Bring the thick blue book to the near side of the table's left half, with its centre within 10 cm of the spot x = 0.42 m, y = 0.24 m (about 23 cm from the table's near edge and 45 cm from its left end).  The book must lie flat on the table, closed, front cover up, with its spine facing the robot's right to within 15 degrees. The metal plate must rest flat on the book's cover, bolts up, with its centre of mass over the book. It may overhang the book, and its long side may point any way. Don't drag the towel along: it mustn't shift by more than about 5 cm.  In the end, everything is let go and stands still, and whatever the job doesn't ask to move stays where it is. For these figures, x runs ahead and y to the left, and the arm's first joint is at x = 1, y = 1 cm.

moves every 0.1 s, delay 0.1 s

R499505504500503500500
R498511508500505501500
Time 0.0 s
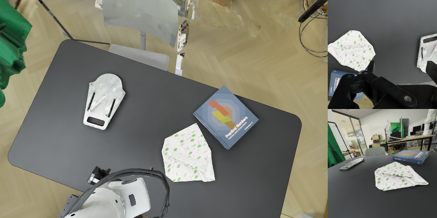C579 R471662229501599513413494549089e433592107

R495522517499511501500
R493531526499516502500
R492531526499515502500
R492533529499517503500
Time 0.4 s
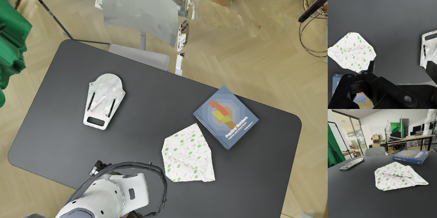C579 R469668234502599511419495558089e433591112

R493534530499519503500
R494531529500519503500
R493533531499520503500
R492533533499521503500
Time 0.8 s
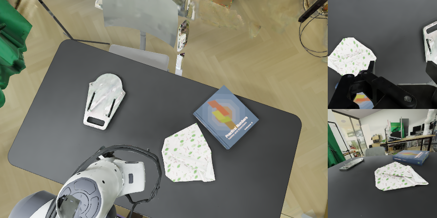C579 R467678241502600510430494571089e435589121

R493530531499519503500
R492530534499520503500
R493530536499521503500
R494527534499519503500
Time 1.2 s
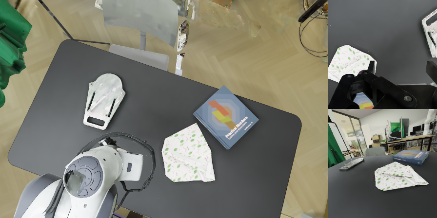C579 R465687248501600508443494582089e438587130

R494529536499519502500
R495530537499520502500
R496528535499518501500
R496530535498519501500
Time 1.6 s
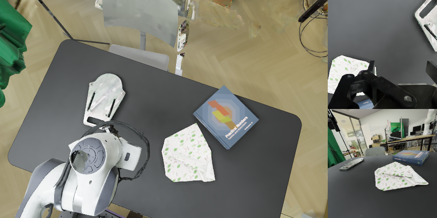C579 R461698257500600507462493592089e442588142

R496532537498520501500
R497530535498519500500
R496533536499519501500
R495535537499519501500
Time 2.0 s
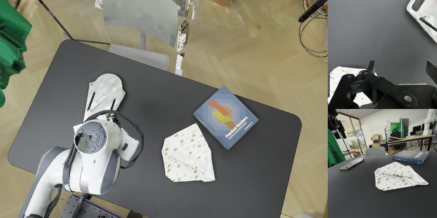C579 R460707265500600505479495598089e448590154

R495534536499518501500
R494536536498518501500
R493537537498519501500
R493538537499519500500
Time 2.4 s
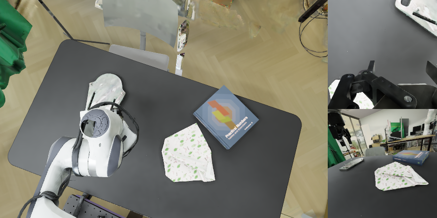C579 R458716271500600504495496600089e452594164

R494540537499519500500
R494541537499518500500
R495542537499518500500
R498531529499514499500
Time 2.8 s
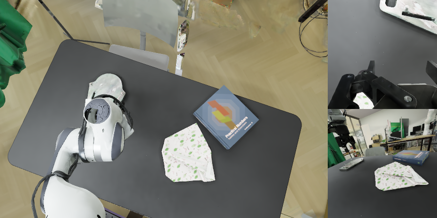C579 R455727279499600503513497599089e455600176

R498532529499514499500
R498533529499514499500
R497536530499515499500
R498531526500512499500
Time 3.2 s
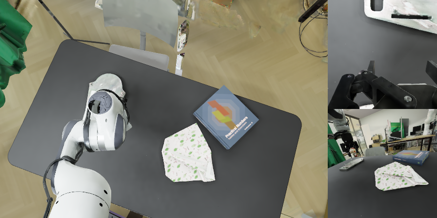C579 R453738286499600501528500596089e456608186

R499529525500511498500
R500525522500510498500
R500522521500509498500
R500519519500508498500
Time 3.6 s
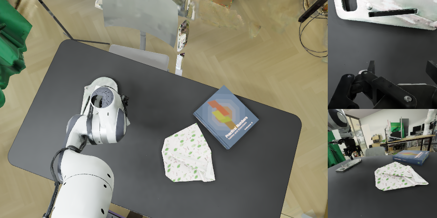C579 R452746291499600500537501593089e456614192

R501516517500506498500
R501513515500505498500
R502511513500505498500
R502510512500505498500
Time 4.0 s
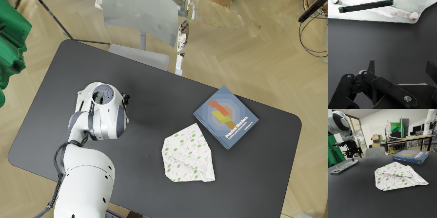C579 R451751294499600500541501591089e456618196

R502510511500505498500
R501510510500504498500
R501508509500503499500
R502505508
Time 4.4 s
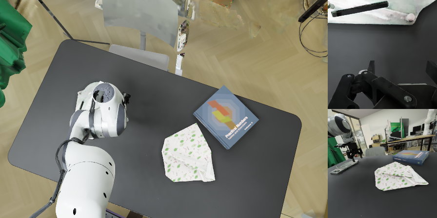C579 R451753295499600499544501590089e455620197

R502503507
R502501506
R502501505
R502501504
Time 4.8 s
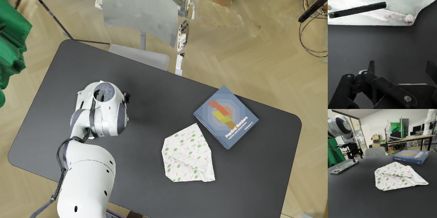C579 R451754296499600500545501589089e455621198

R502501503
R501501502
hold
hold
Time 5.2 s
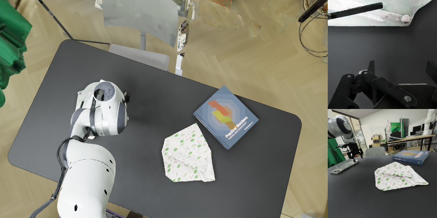C579 R452754297499600500546500589089e455621199

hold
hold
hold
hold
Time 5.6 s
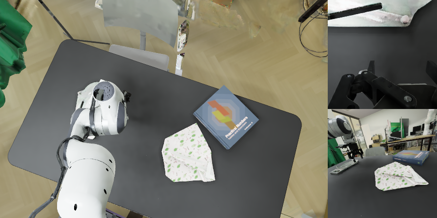C579 R452754297500600500546500589089e455622199

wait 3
R497499496
R494500494
R485500487
R477501479
R470504471
R466506467
R470510469502499499500
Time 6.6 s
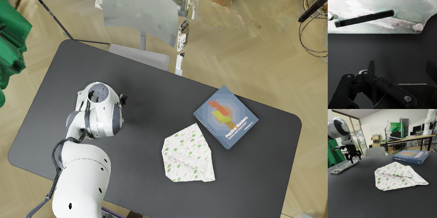C579 R444757292500600498546502589089e452621199

R476514473
R486518480
R493521487
R497519494
